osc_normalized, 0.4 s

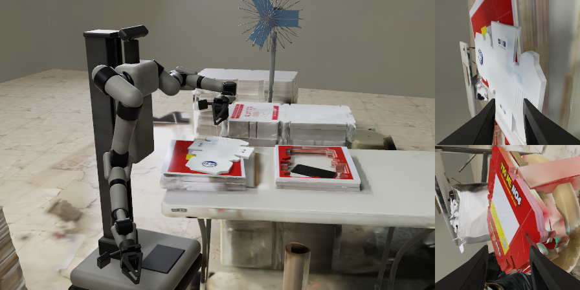R 276 -559 -189, 63 -68 -38, -27 26 -93, 40. L 289 166 131, 5 -89 -45, -9 45 -89, 27. Camera 947 -1660 726, -32 88 -34, 94 34 0

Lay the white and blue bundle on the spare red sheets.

done
